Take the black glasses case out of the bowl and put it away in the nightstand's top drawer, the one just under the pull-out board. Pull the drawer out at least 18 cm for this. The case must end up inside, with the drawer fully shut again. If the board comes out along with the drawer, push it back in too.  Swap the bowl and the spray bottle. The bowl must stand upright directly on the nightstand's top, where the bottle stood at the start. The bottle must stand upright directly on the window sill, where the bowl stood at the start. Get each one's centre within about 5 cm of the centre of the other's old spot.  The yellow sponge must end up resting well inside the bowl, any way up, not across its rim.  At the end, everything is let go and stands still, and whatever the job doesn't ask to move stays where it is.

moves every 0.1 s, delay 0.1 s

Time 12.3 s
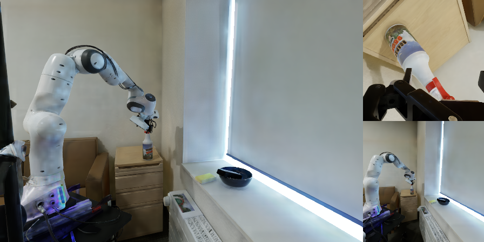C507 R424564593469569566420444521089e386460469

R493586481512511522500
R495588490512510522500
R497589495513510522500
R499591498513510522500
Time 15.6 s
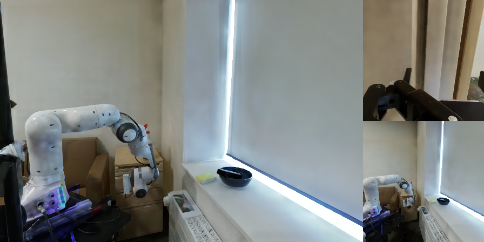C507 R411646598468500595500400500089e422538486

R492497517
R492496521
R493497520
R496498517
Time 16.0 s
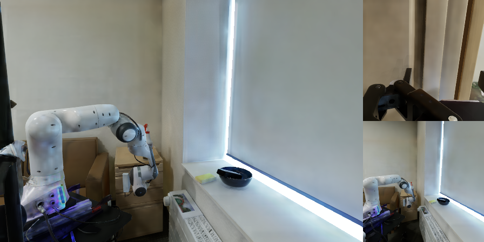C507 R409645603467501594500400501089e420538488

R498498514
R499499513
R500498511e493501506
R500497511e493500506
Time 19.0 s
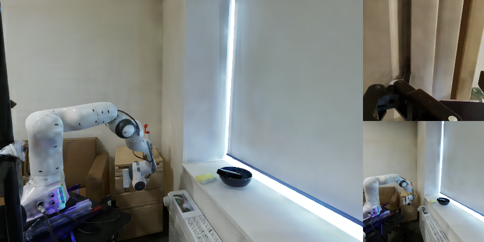C507 R408642609468503595499400503089e416534493

R507490472503500502500
R510490461504500501500
R512491454504500501500
R514492449504499500500
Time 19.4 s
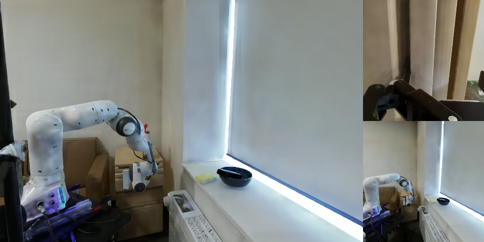C507 R411642600469503595501400504089e419531490

R514492447504499499500
R514493446504499499500
R514494447503499499500
R513495448503498499500
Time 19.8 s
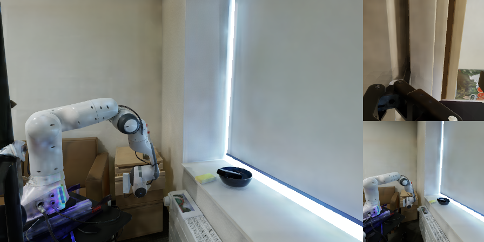C507 R416642586470503595502400504089e424527484

R513496448503498498500
R513497448503498498500
R513498448502498498500
R511498454502499498500
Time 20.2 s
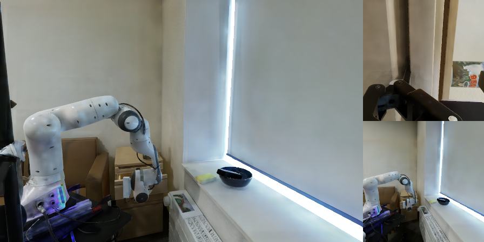C507 R421642571470503595502400504089e428524479

R509499459502499497500
R505503470499498496500
R503507479496498495500
R501509483493497495500
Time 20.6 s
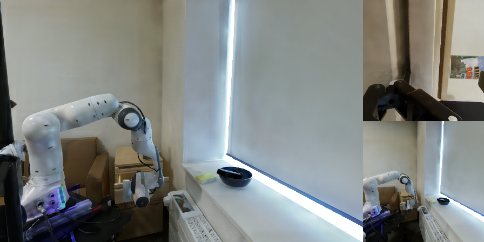C507 R424642562471505595501400506089e430522475

R501511484491497494500
R501511482491497494500
R502511480491497494500
R501511484494497495500
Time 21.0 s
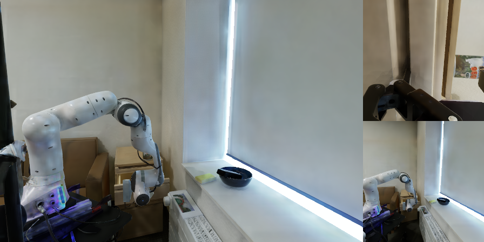C507 R425643557471513595498401513089e430517475

R500510489496497496500
R498509493498497497500
R497509496498497497500
R497509497499497497500
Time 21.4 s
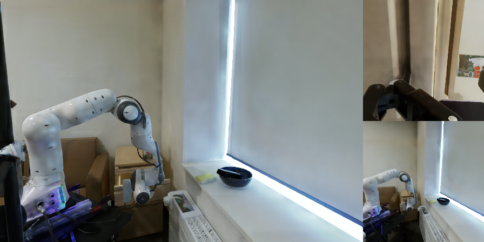C507 R426643555471516594497401516089e430515475

R497509497499497497500
R497509497499497498500
R498509497499498498500
R499509498
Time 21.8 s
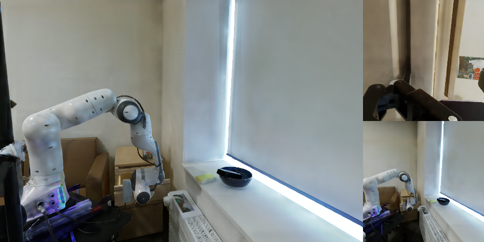C507 R425643555469516594496401516089e430515475

R500509498
R501509499
R502509499
R502509500
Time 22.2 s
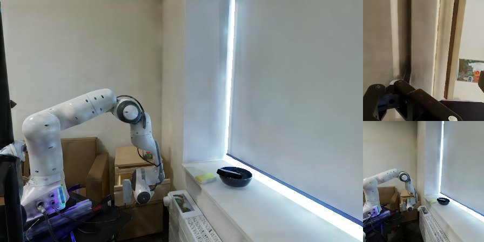C507 R425643555468517593495401516089e430515475

R502509500
R502508500
R503507501
R503505502
R504503503
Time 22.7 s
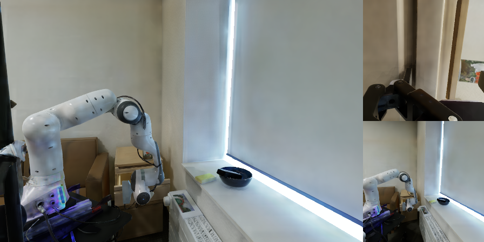C507 R424645554468518593495402517089e430515475

R504502503
R503501502
R502500502
hold
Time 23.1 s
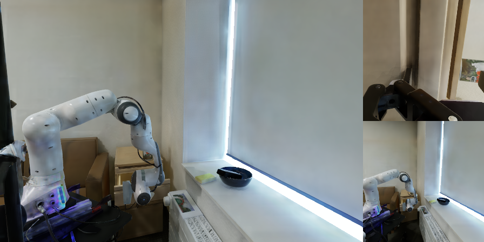C507 R425645554468517593494402517089e430516475

hold
hold
hold
hold
hold
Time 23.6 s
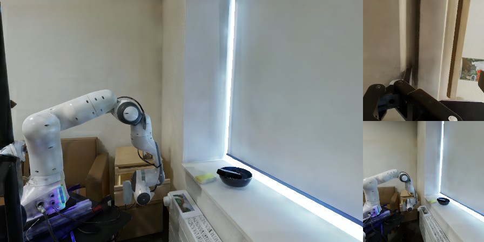C507 R425645555469517593494402517089e430516475

R502500491499500500500
R505500482498500500500
R508498472497500499500
R510495464495500499500
R507478468494499497500
R502461475494498496500
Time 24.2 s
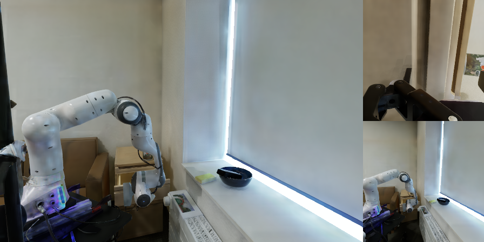C507 R429648549472521594494402520089e430515473

R498437482491497493500
R496419484488496491500
R496404483485497489500
R495395482483497489500
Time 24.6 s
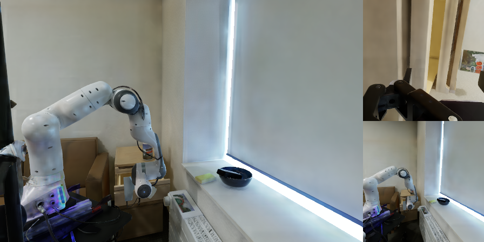C507 R432634545473531591486405528089e424496470

R504394477481499488500
R513398472480500488500
R530411465480500487500
R543424461480500487500
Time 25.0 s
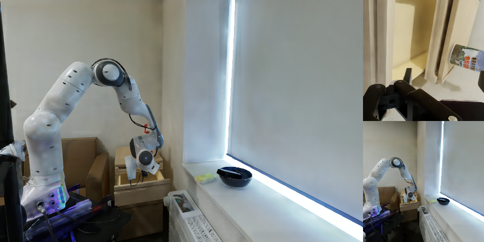C507 R440608541479551583473415545089e408470464

R557443459481500488500
R564459459482501488500
R570475462483501489500
R575485465484500490500
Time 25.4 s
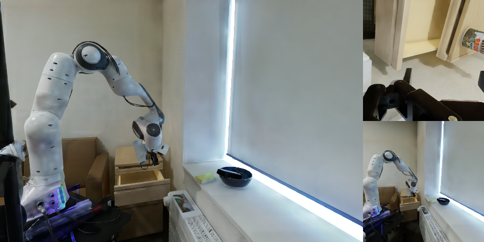C507 R460593530489568572462430560089e397460457

R578491468484500490500
R582495469484500491500
R584498470484500491500
R586501470483500491500
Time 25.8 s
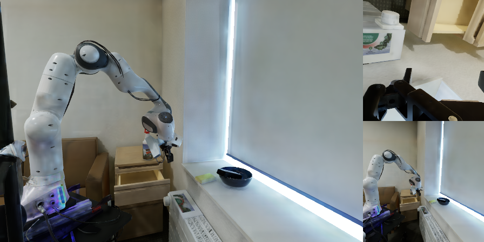C507 R484589520498579561455445570089e400461456

R588502471483501490500
R589501471483501490500
R589501471483501490500
R590500471483500490500
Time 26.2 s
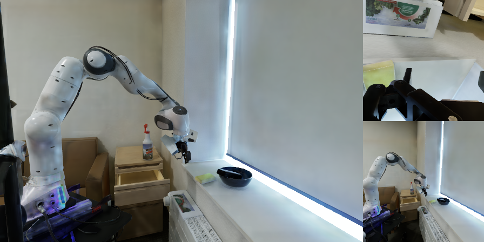C507 R506589511507586550451459577089e407467459

R590500471483500489500
R591500471483501489500
R589500472483501490500
R588500473483501490500
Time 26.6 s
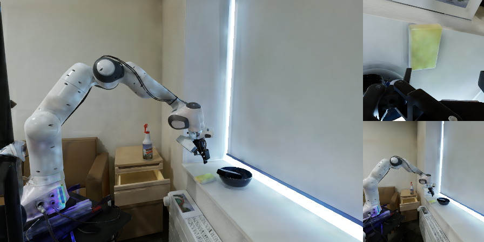C507 R535588501520591536447479582089e417478464

R577501477484500492500
R566501480486500493500
R551501484489500496500
R539500486491500498500
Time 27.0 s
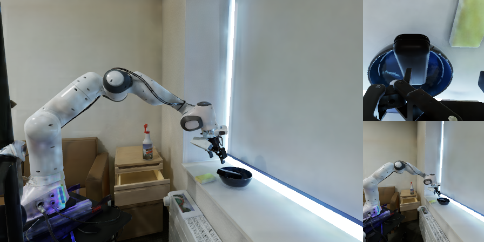C507 R554588496529592525447494584089e424489466

R525499490493500500500
R514498492495500501500
R507497494496500502500e506506495
R502496494497501502500
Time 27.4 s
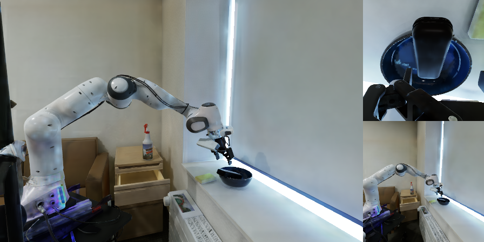C507 R561589494531593521446499584089e428496467

R500496495498501502500
R499496495
R499497497
R498497498
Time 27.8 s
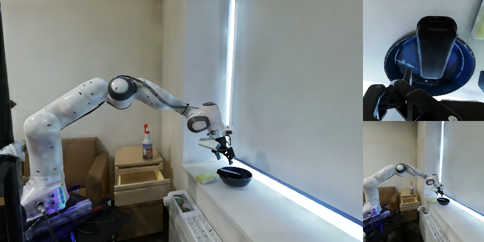C507 R562588493531593519447500585089e428497466

R498498500
R498499500
R498499501
R498499501
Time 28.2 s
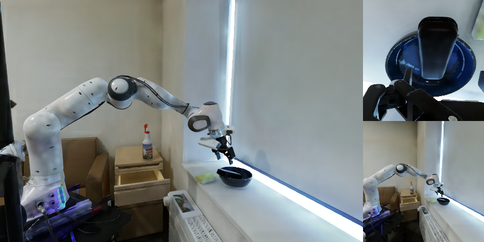C507 R562588493530593519447500585089e428496466

hold
hold
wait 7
R501510497500498500491
R504518495500496500491
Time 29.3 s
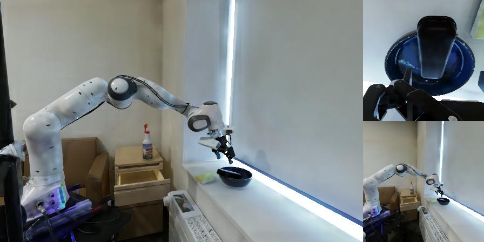C507 R562588493530593519447500585087e429497465

R510534496500495500494
R517547498499495500500
R522551502499496499500
R525551506499496498500
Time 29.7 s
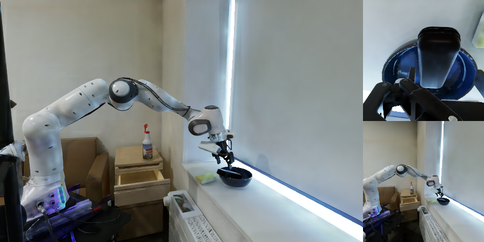C507 R562595492527594520446498584080e431500464

R523541508499496497500
R521531509499497497500
R518519508500498497500
R515513506500498497500
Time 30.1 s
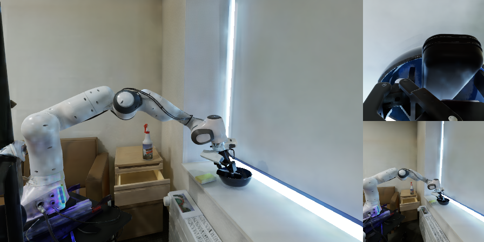C507 R565605493527594520444499583081e434510463

R511511504
R508511504
R508508504500499499460
R507507503500499499460
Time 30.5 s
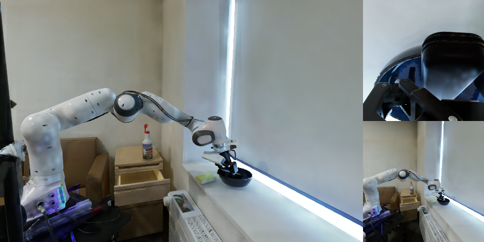C507 R566607493528594520443499582079e435513463

R507505503500499499460
R506502503500500499460
R505499503500500499460
R502498502500500499460
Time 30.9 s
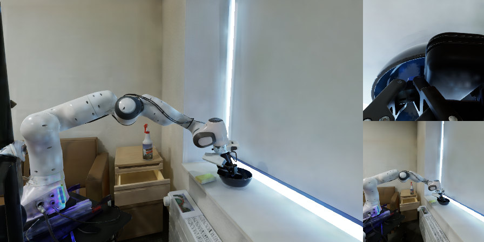C507 R568609494528594520443500582055e436517463

R501491500500500499460
R500484499500500500460
R499472499
R498461499
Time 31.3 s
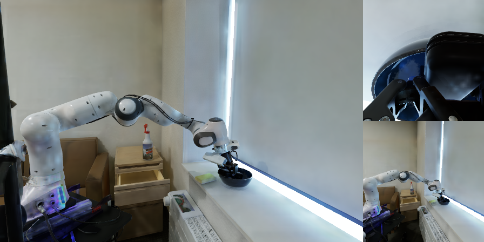C507 R569607494529594520442500582055e436517462

R496456499
R494454499
R492462499
R491471498
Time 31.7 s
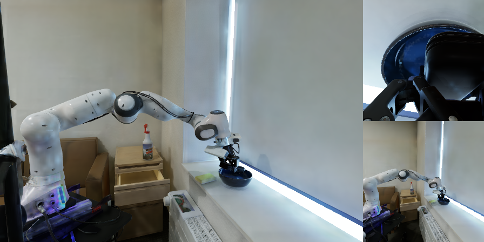C507 R571595494530593521442500582055e436513462

R490483498
R490491497
R490495496
R490496496
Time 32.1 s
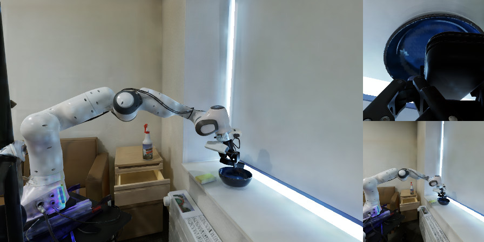C507 R571592495530593522442499581055e435511462

R490496496
R490496496
R490497495
R491500494
R492506493
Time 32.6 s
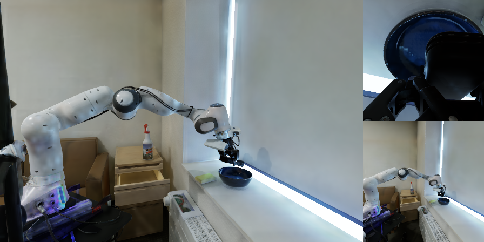C507 R570589496530593521442500581055e434509462

R493510493
R496510494
R499507497
R502502500
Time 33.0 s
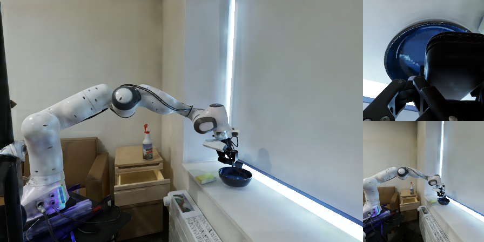C507 R568591494528594520443499582055e434507463

R504499502
R504498502
R503499502
R503499501
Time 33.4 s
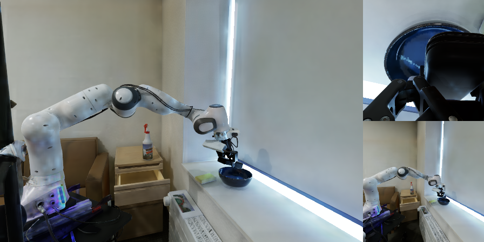C507 R568591494528594520443500582055e434507463

R502500501
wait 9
R491500497500501500490
R482498493
R461495487500502500490
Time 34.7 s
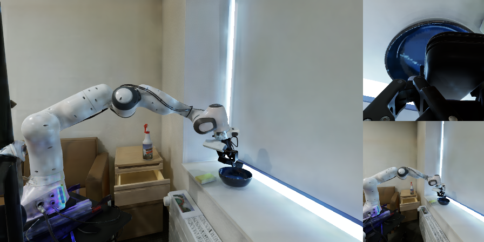C507 R568591494529594520443500582055e433505463

R441490483501503500490
R416487485502504501490
R396486488502504502490
R380497500502505504490
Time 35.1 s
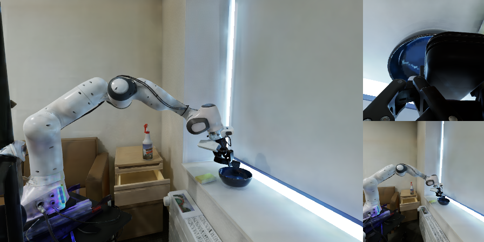C507 R561587492535592518445504584055e426494466

R366516505502506507490
R364537514501507508490
R373543522500508507490
R391533534500509504490
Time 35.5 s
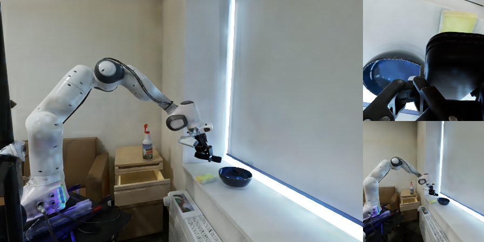C507 R533588500534592519447502585055e410476470

R406521543502509502490
R415514546502509501490e459481513
R420512545503509500490
R423512544502508500490
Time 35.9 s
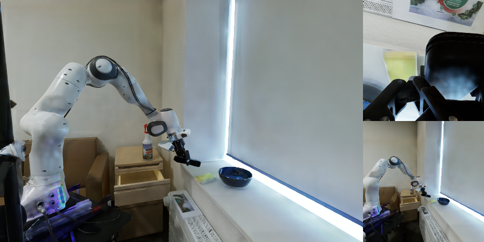C507 R505598517534593517452502587055e398471477

R424513544502508500490
R425514545501508500490
R428514545501508499490
R432517545500508498490
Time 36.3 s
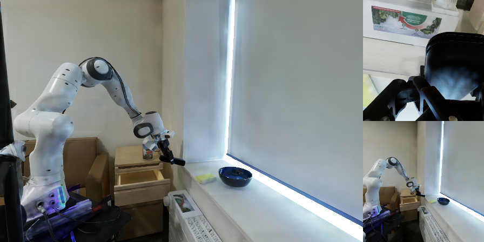C507 R482604535534593517456500590055e386471485

R436519544500509498490
R441522543499509497490
R445524543500509497490
R451529543500508497490
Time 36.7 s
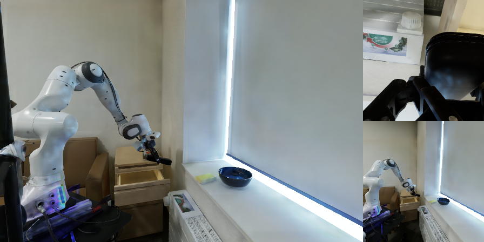C507 R456611554535592516460500592055e368477495

R457534544500508498490
R465541541500508498490
R471546539500508498490
R480553535500507499490
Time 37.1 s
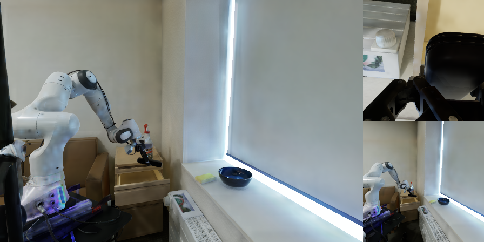C507 R441620567536592515463500593055e357486502

R486558532500507499490
R493563526500506500490
R499565522501505500490
R502567520501505500490
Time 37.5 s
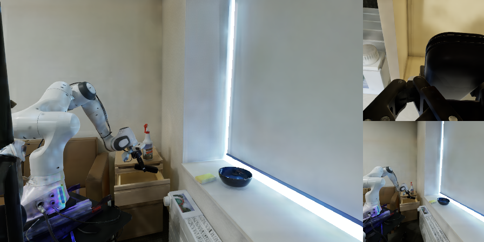C507 R433636575538592513465501594055e351501509

R504567519501504501490
R506564519502504501490e515562512
R506562519502504501490
R506550516502504501490
